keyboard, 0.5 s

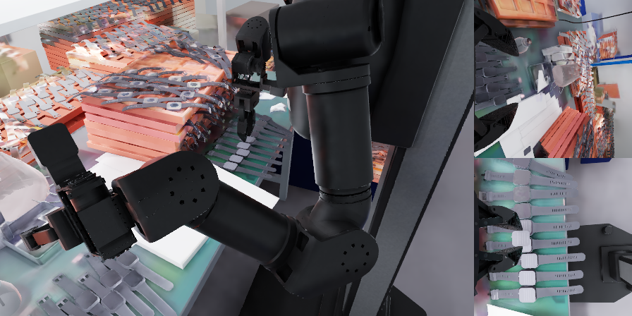R 30 642 1003, 0 100 -1, -43 -1 -90, 32. L -300 446 436, -56 58 59, 72 0 69, 92. Camera 683, 0 59 81, 100 0 0

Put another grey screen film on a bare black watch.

R> d19 f12 w50 q2 x4
